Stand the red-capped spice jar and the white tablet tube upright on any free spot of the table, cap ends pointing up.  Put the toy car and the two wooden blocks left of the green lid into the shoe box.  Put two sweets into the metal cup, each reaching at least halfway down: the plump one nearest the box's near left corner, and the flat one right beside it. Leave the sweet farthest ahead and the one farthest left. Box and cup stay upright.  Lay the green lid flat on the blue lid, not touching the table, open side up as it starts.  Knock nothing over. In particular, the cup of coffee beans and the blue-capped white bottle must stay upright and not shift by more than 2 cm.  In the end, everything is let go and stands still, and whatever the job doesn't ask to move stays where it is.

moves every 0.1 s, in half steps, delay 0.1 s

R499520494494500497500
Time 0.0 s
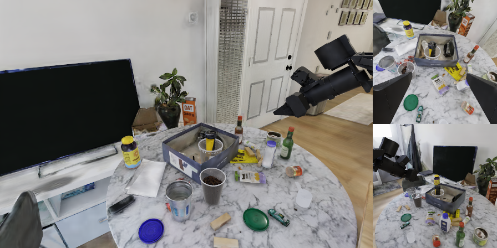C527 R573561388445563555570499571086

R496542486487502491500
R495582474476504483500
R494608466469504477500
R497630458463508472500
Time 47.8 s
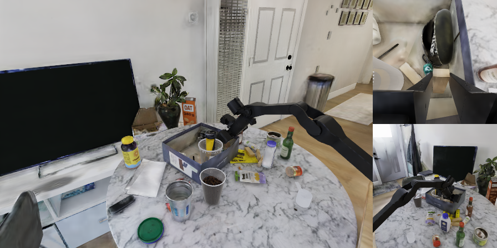C527 R545630456463582543573497568020

hold
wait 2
R500500502500500500514
R500500502500500500514
R498500500500500500513
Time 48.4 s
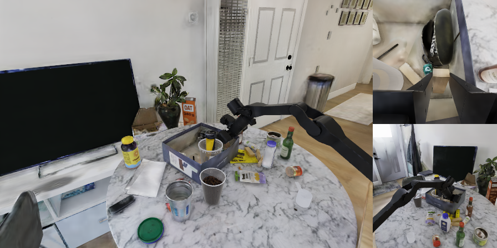C527 R544630456463582544573497568028

hold
hold
hold
hold
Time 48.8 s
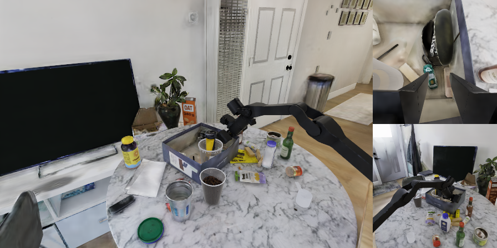C527 R544630456463582544573497568033

R510484497
R520466496498502500500
R535452486491512505500
R548444476483522510500
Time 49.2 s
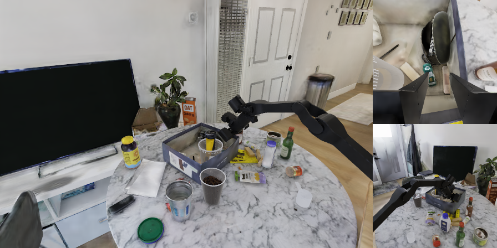C527 R547625455463583543574498567033

R560454465474536515500
R565468456466544518500
R571482452462552518500
R577486451460556519500
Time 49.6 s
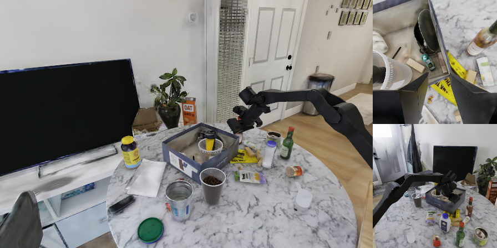C527 R559617448465586536588517544033

R581488452460558519500
R585486452462560518500
R587490448462560516506
R588494446461560514506
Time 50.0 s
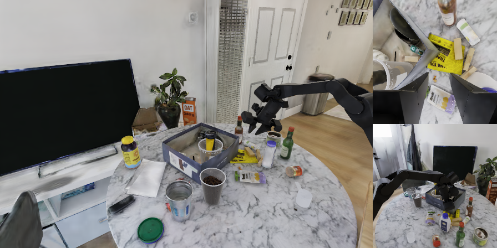C527 R578613438468591525593535491035

R590498441463560512511
R589502437463558512507
R587510434463558512511
R587516430463560510507
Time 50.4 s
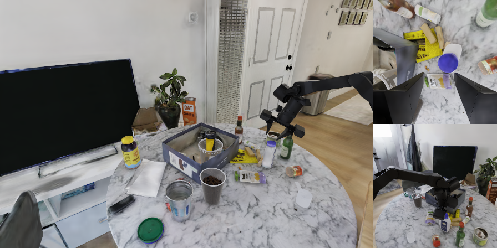C527 R594613427468594515580535451048

R581526434463562510508
R574530439463564510500
R561540455463564512500
R554546466465564512500
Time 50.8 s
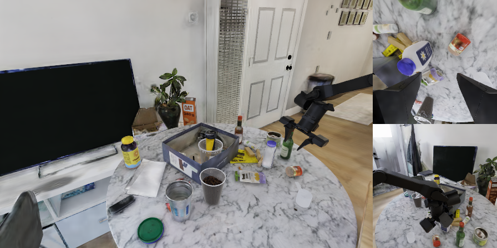C527 R610618415466594505548522415056

R542554481471556511500
R531560488475550511500
R514556496483532508500
R504548498491518505500
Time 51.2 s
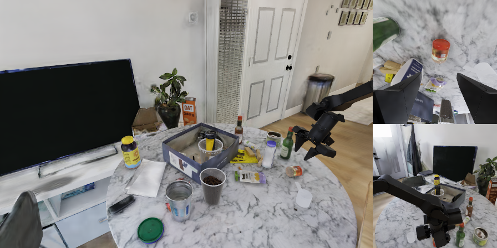C527 R618630411460592501508504400056

R498526498496506502500
R500508498
hold
hold
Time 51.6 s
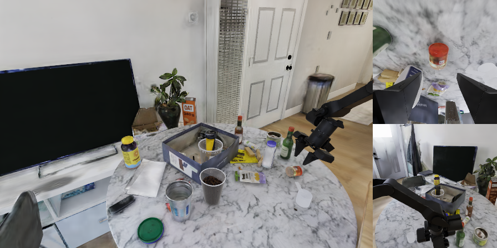C527 R618633411459591500506503400056

hold
hold
R496516500502498500500
R494528501
R492552499502496500500
